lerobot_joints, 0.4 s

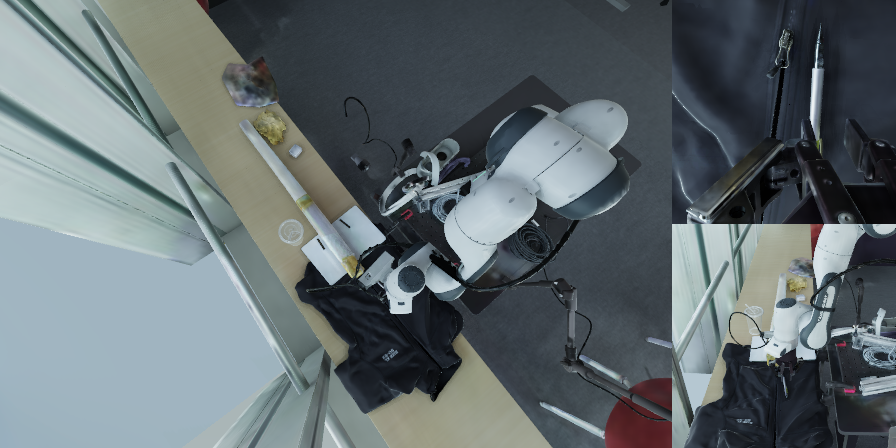R joints 2 37 4 -130 -4 168 -93, 505 63 61, -1 1 -100, -98 -20 0, 30. Camera 700 -8 1102, -16 -23 -96, -82 57 0
{"j1.pos": 1.8, "j2.pos": 36.7, "j3.pos": 4.1, "j4.pos": -129.7, "j5.pos": -4.0, "j6.pos": 167.5, "j7.pos": -92.5, "grip.pos": 34}

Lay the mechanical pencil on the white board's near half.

{"j1.pos": 3.3, "j2.pos": 42.9, "j3.pos": 2.5, "j4.pos": -125.8, "j5.pos": -4.5, "j6.pos": 170.0, "j7.pos": -91.3, "grip.pos": 31}
